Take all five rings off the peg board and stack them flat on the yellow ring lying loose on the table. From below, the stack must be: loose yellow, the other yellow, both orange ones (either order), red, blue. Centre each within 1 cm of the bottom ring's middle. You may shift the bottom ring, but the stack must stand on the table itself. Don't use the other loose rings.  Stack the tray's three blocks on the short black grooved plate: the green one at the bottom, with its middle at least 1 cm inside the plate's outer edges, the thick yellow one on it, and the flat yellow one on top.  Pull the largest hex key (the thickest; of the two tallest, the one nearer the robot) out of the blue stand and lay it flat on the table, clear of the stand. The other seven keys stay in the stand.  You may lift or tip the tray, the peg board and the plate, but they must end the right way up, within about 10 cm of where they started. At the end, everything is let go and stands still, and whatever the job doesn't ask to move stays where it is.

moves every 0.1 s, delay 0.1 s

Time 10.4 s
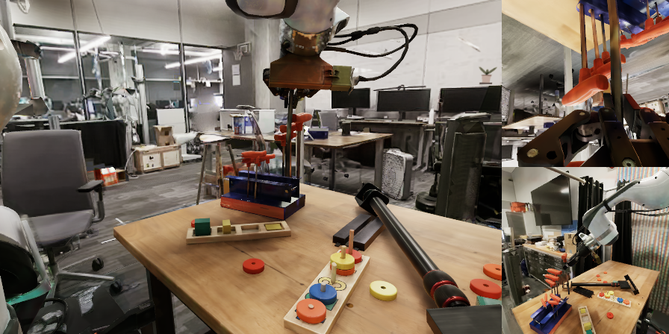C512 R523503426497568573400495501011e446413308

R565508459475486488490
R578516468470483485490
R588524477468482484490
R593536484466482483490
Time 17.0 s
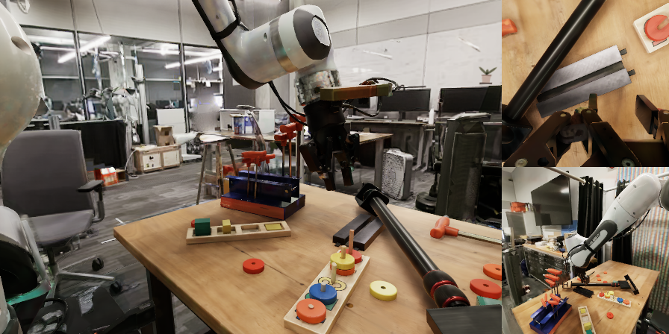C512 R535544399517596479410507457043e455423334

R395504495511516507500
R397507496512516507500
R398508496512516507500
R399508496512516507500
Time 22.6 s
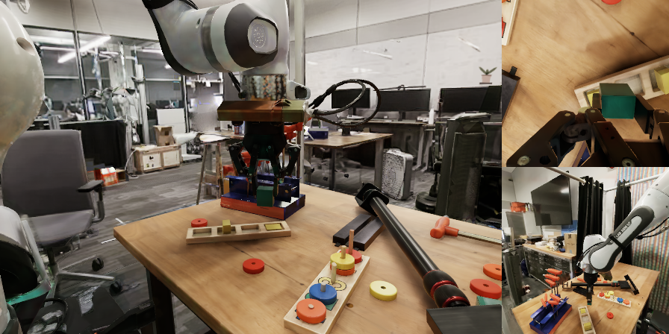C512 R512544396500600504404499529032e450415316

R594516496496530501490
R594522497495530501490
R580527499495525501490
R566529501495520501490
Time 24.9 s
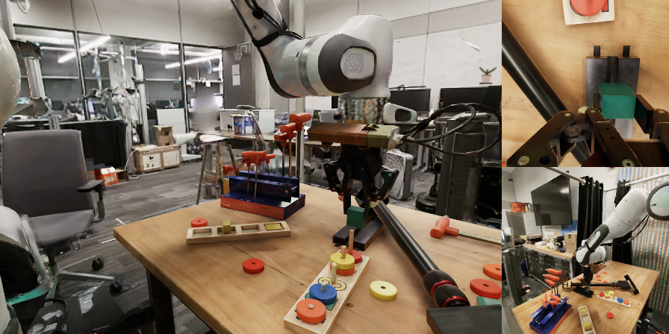C512 R549557394499600500423500564032e465428338

R499511500
R501508500
R502505501
R502503502
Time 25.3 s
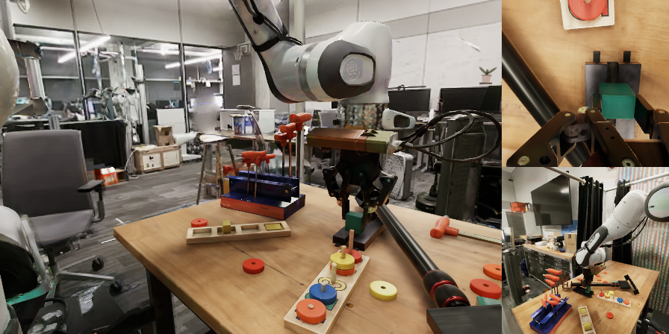C512 R548559393498600499423500564032e466429339

R502501503
R502501503
R502501503
R502502502
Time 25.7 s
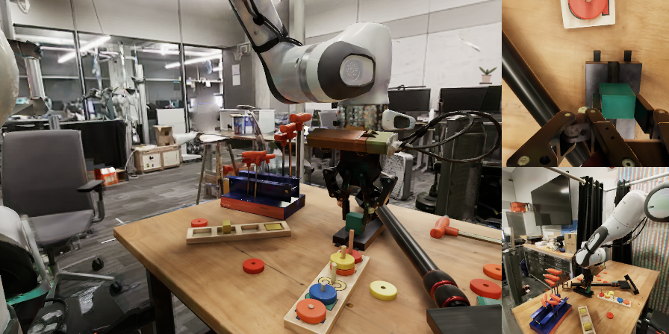C512 R549559393499600499423500564032e466429339

R501502500
R500502499500499499515
R499501499500499500515
R498501499500499500515
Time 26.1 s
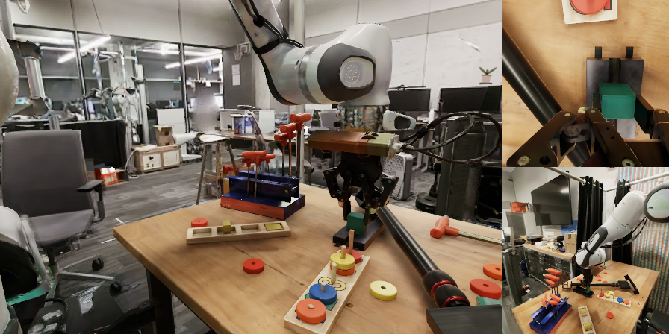C512 R549560394500600500423500563037e466429339

R498501499500500500509
R497495499
R497490498
R497480498
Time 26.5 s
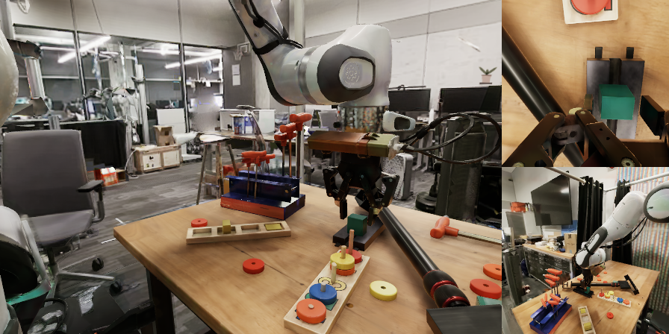C512 R549560394500600500422500563046e466429339

R497470498
R490466498500498500500
R482467497499496501500
R456476498498487501500
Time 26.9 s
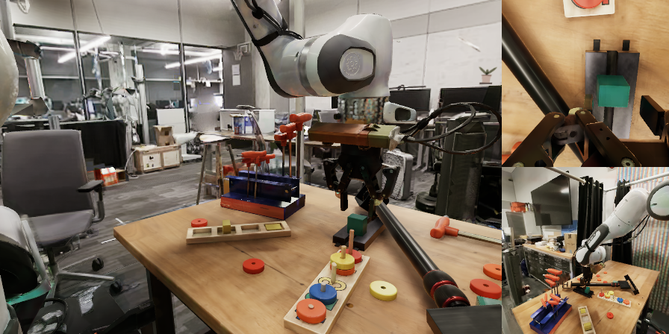C512 R549554395501600502422499562046e464427336

R433485500497479501500
R413491502497472501493
R404493504498468500493
R404493503499466499487
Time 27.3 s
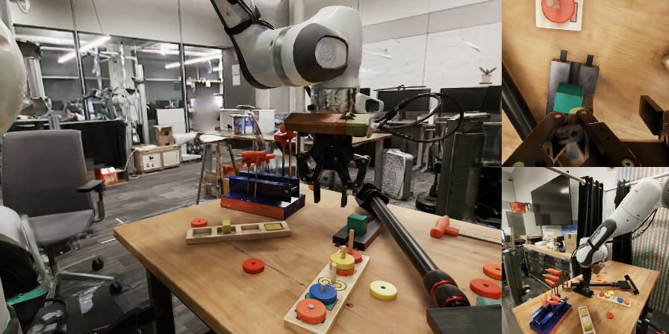C512 R530552399499600500409499542039e458422331

R405493502500465499493
R407493501500465499494
R409493500500465499500
R422497499501470498500
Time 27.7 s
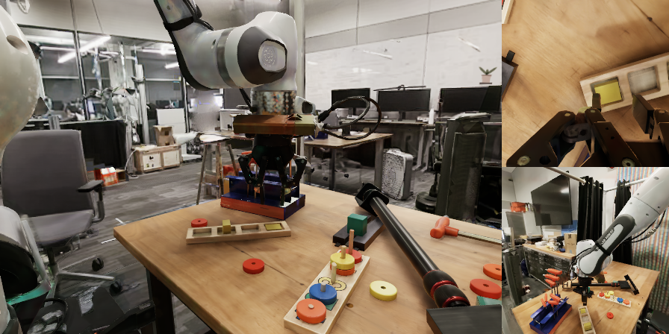C512 R505552403498600500401498513032e451418325

R435502498501476498500
R459507495501485498500
R477511494500491498500
R492508494500495498500
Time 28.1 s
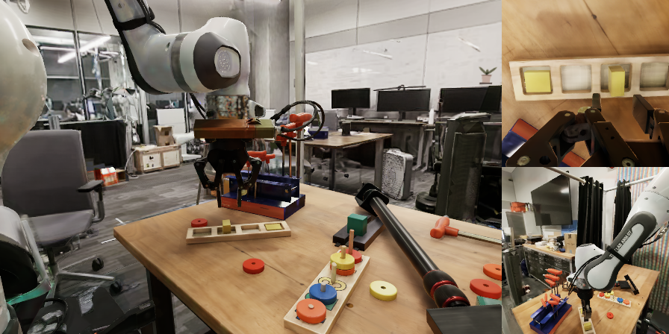C512 R485554404499600501401499489032e446416321

R499504495499497498500
R501501497
R502500498
R502499498
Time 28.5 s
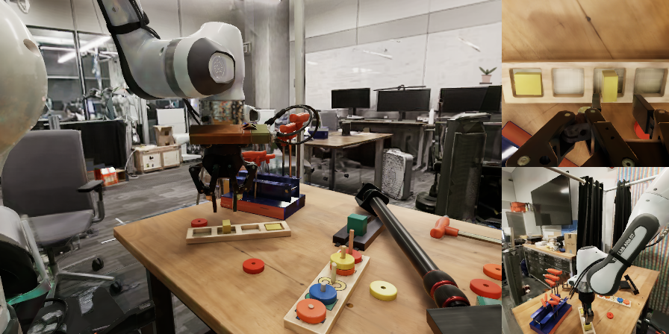C512 R484556403499600501401499488032e446416321

R502499498
R501499498
R501499499
hold
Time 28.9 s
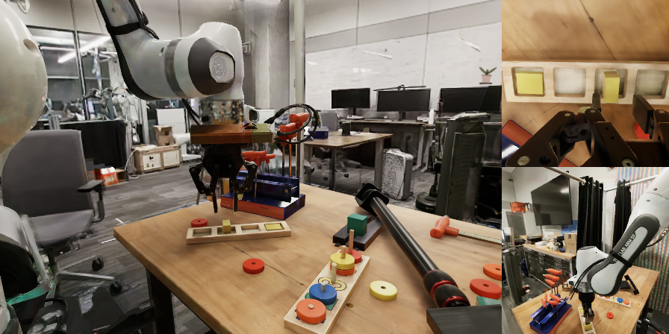C512 R484556403500600500401500486032e446416321

hold
hold
hold
hold
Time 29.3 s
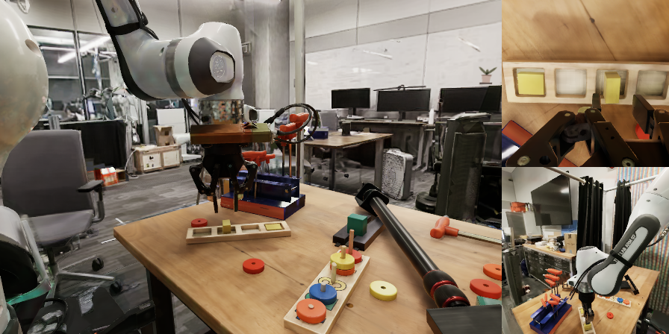C512 R485556403500600500401500487032e446416321

hold
hold
R500510499
R500521498
R500526499
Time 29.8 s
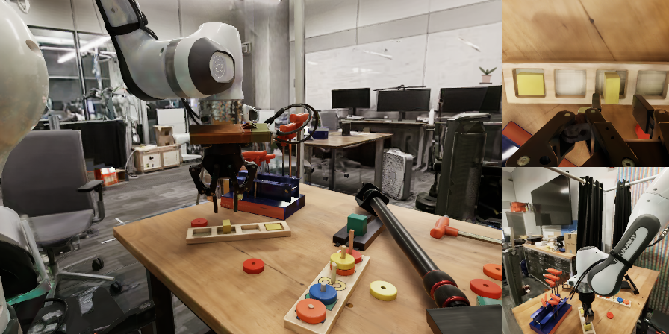C512 R484556402500600499401500487032e446416322

R501529500
R501523502
R500516504
R499510505
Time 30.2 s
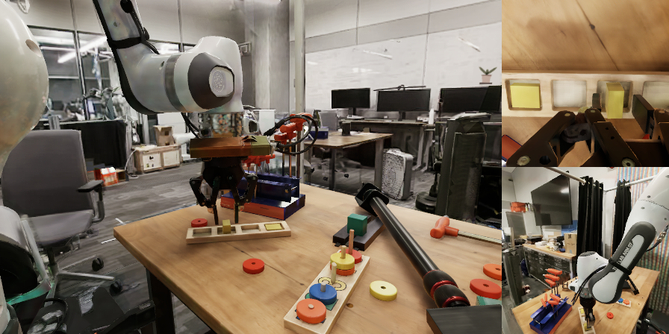C512 R485562401501600498401501487032e447417325

R499506505
R498504506
R498504505
R499504505
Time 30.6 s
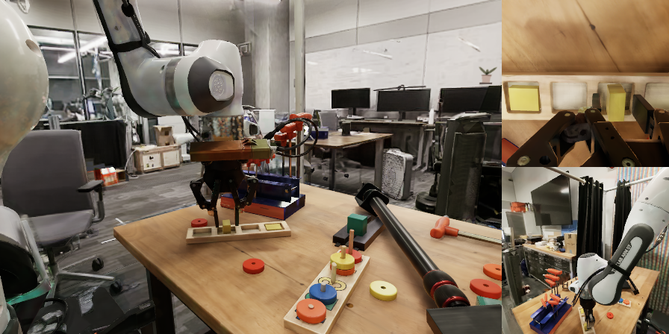C512 R485563402501600499401501488032e447418326

R499504503
R501503502501499501468
R501502502500500501468
R502500501500500500471
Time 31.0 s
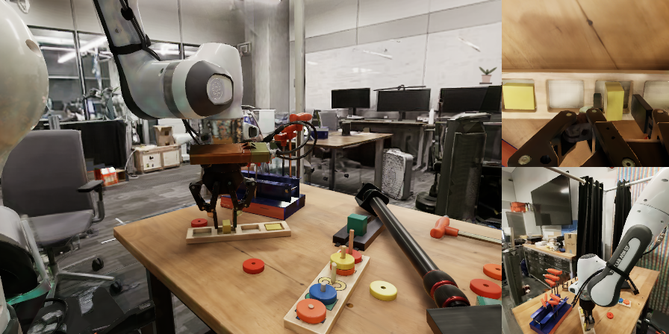C512 R484564402500600500401500487020e447418327

R502499501500500500480
R501494497500500500485
R499490494500500500485
R499481492500500500485
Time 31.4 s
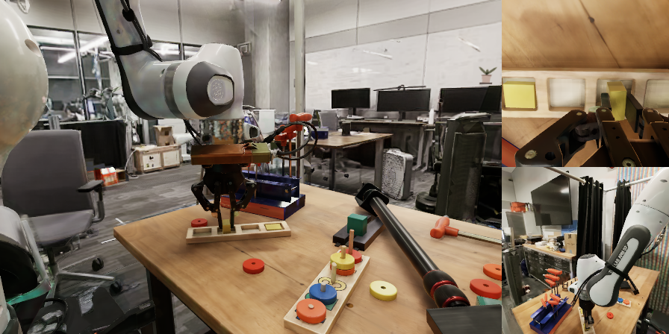C512 R485564403500600500401500487015e447418327

R498473492
R503469490499501500490
R508468489499503500490
R533470486498512500490
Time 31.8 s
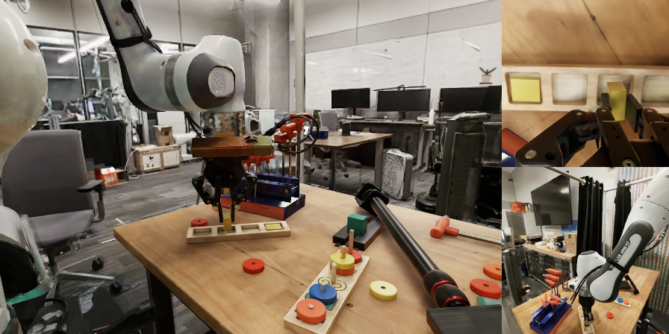C512 R485559403500600502401500487015e447417324

R555473484498521500490
R577475482498529500490
R587477481497533500490
R590479483497535500490
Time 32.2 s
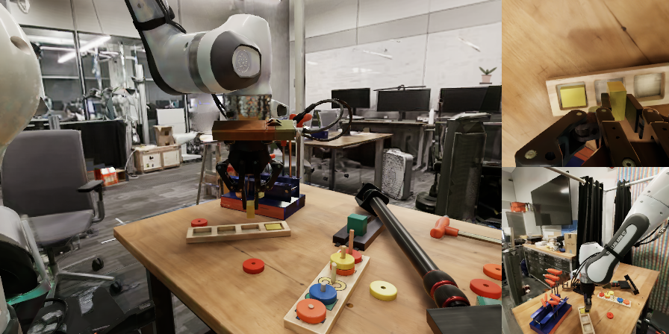C512 R504551399500600503401500510015e450416321

R590482486497536500490
R589485489497536501490
R588486491497537502490
R577493494497532502490
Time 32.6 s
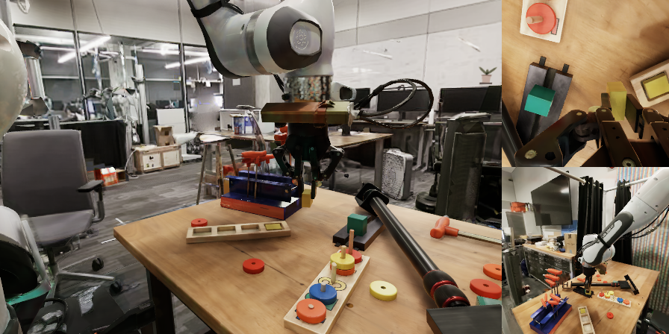C512 R532545394501600503410500544015e456419324

R566500496497527502490
R542509499497517502490
R524516500496511502490
R509513501497506502490
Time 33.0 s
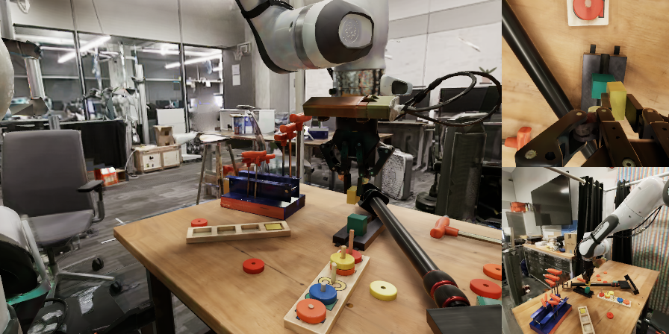C512 R549546393501600502420500560015e462423330

R502507501497504502490
R500500500498503501490
R499496500499503501490
R497496499499503501490
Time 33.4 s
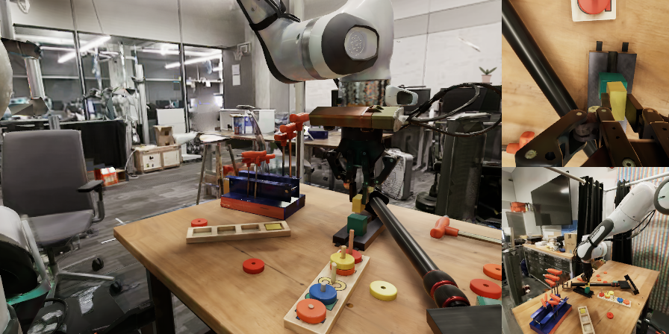C512 R550549394501600501421500561015e464425333

R497496498499503501490
R496497498499503501490
R497497498
R498497498
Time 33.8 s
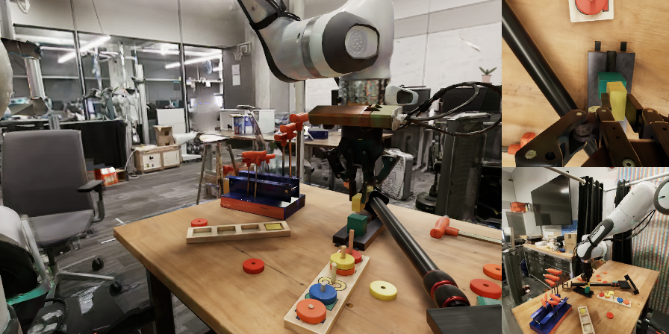C512 R550549394500600501422500563015e464425333

R498497498
R499498498
R499498499
R499498499
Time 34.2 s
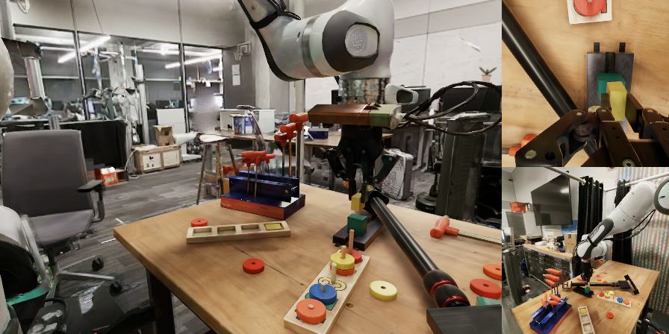C512 R549548393500600500423500564015e464425333

R499499498
R499500498
R499500498
R499501498
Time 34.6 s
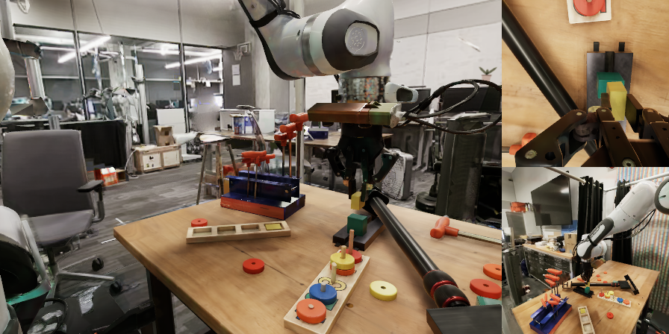C512 R549548393500600500423500564015e463425333

R499501498
R499501498
hold
hold
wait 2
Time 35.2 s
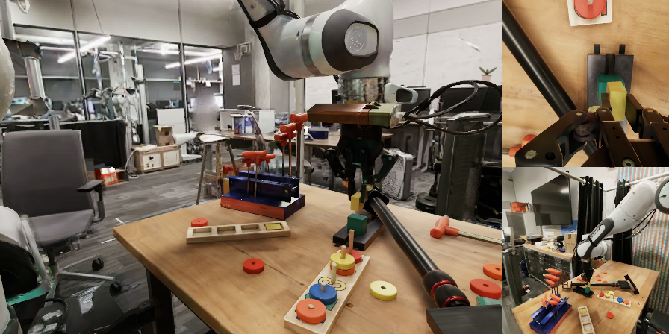C512 R549548393500600500423500563015e463425333

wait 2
R501505502
R502510504
R502512504
R503513505
R504512506
R505511506
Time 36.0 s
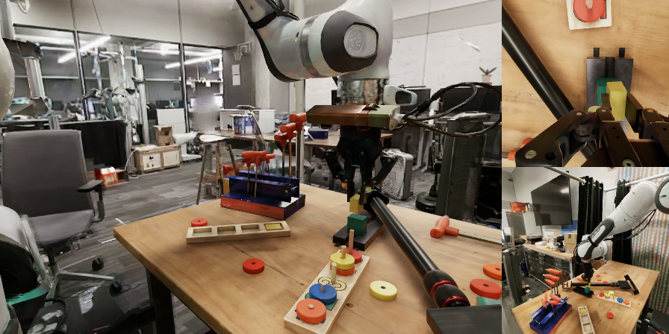C512 R548549392500600499423500563015e463425333

R505509506
R505508506
R505508506
R505508507
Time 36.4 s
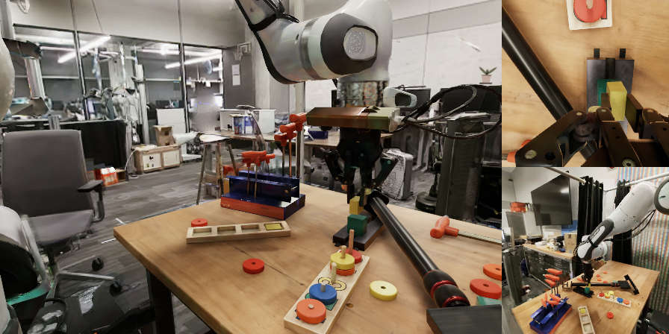C512 R549550392500600499423500563015e464425334

R504508506
R503506505
R503503504501500501515
R503500503501500501515
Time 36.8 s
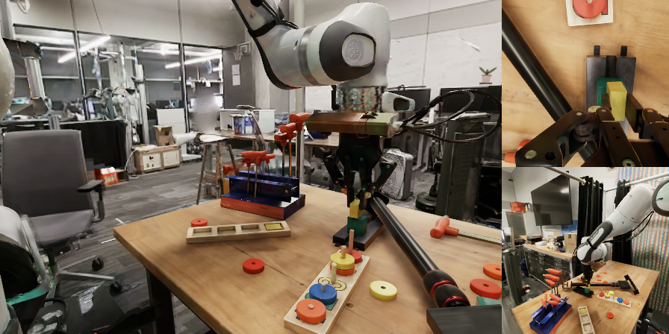C512 R549552393501600499423501563015e464426335

R503498502500500501515
R502498500500499501508
R499494499
R497490498
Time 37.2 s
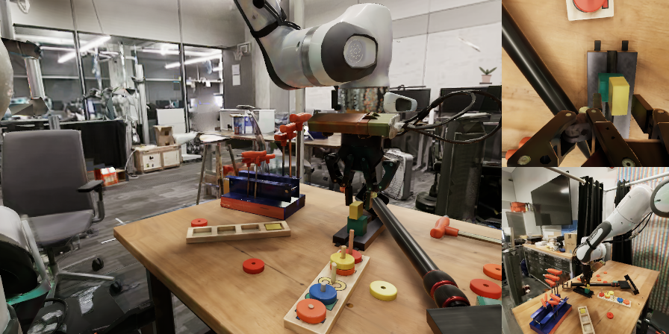C512 R550552394501600500423501564030e465426335

R496482497
R495474497
R491468496500500500500
R487465495500501499500
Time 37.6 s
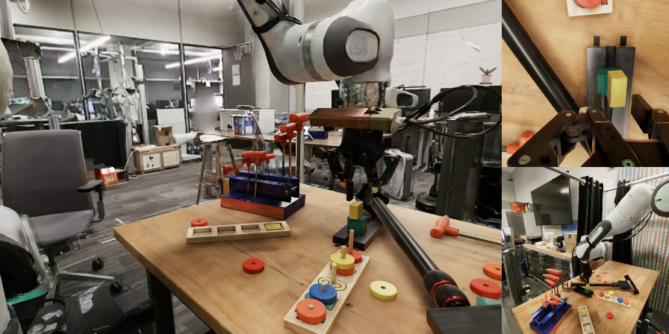C512 R551548396501600501423500564030e464425333

R467458494502507494508
R448452495504514489508
R425452496507518484513
R409454497510520482506
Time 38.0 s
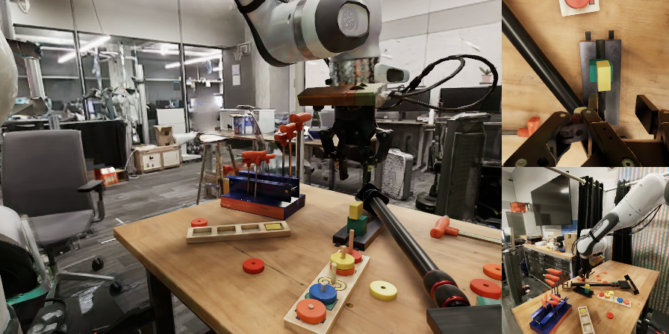C512 R545536398510599503430505571039e457420324

R402467495512520482511
R420481491511515488506
R423490491511515488506
R446496490509511491500
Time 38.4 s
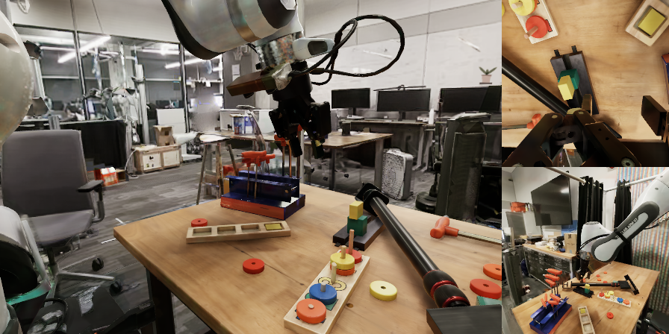C512 R522528400527596508445509583050e446414308

R444506493509513489506
R455508493507510491506
R444516494508513488505
R437528495510516485506
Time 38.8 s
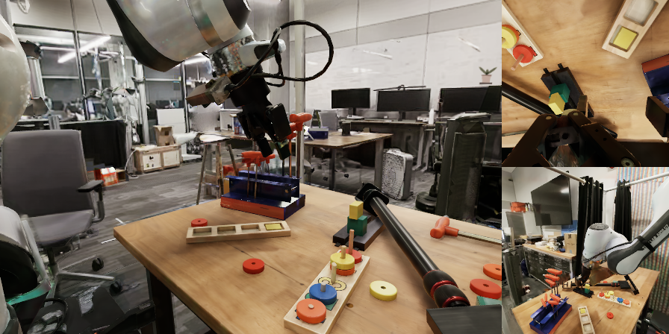C512 R508529401537592510456509589057e440413302

R429539497512520481506
R426553497513522479513
R427563497514524478508e497506550
R440566498512522480507e506509562
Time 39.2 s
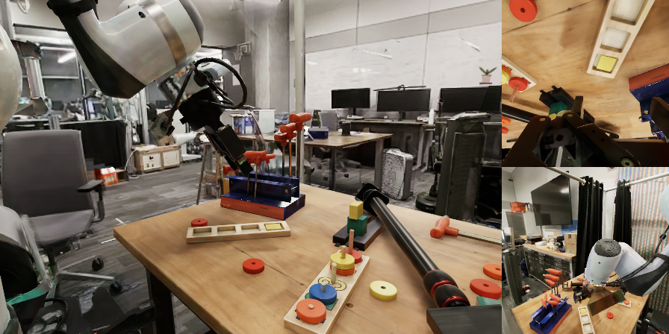C512 R491539402553585509472507596071e437413307

R452567501511519482500e513514572
R469559503509513487500e516514566
R484547506506507492500
R497528507503504496500
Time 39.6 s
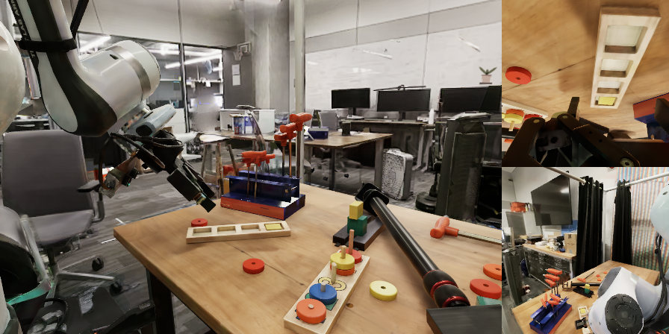C512 R478555401564576507488502599071e439415320

R505513506502502497500
R505503504502500497500
R505498502502499497500
R505498499501499497500
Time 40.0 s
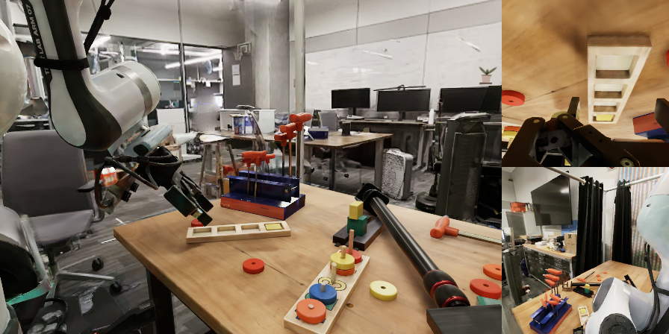C512 R478559403565576506490501600071e442417326

R504498498501499497500
R503498498
R502499498
R500500497
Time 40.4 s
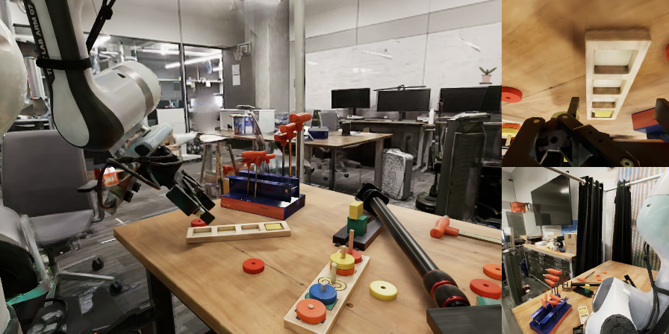C512 R479558403566575507490500599071e442417327

R499500497
R498500497
R499500498
hold
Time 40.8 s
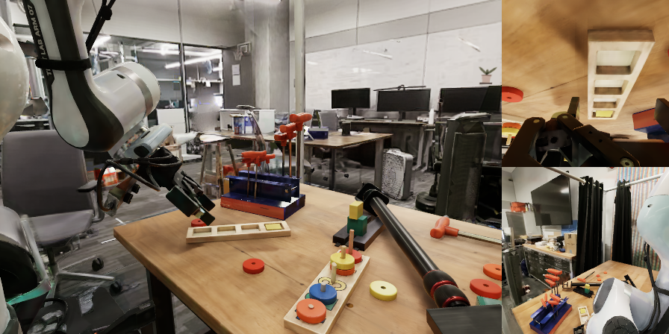C512 R479559402566574507489500599071e442417327

hold
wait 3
R505510501
R509521501500499500500
R510526501
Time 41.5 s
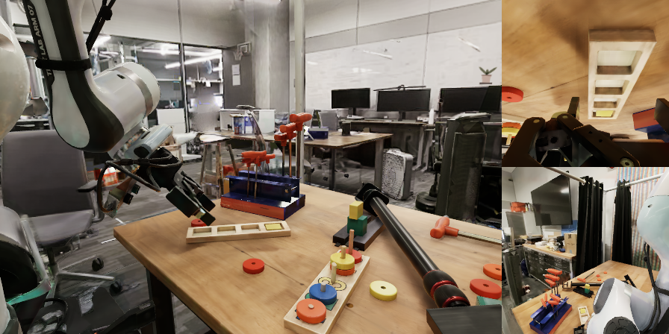C512 R480559402567574508489500599071e442418328

R509530501
R505524503
R502517506
R501511507
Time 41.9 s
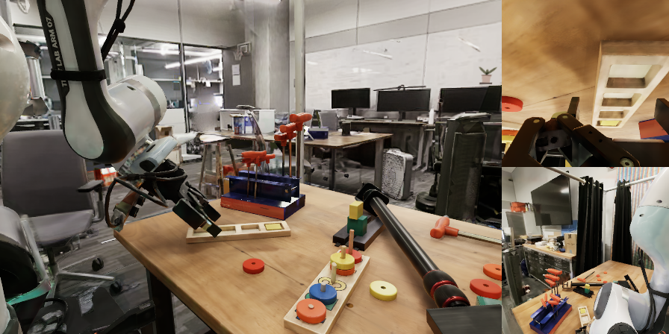C512 R482565401568573507488501599071e444419331

R501508507
R501507506
R501507505
R501507504
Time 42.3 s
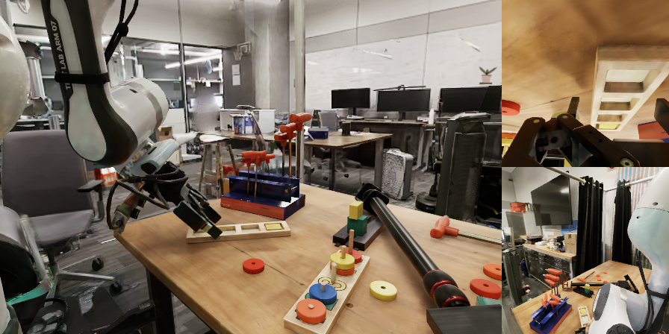C512 R482566402567573508488500599071e445420333

R500506503
R500504502500500501460
R498503501500500501460
R498501501500499501460
